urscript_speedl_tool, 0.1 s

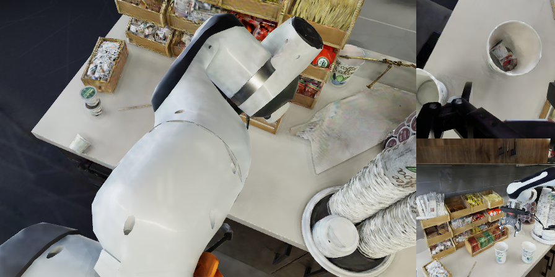R 8 684 411, -44 90 5, 0 -5 100, 88. Camera 848, 0 88 47, 100 0 0

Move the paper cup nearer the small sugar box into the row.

speedl(in_tool([-0.059, -0.008, 0.029, -0.10, 0.72, 0.15]), a=5)
rq_move(0)
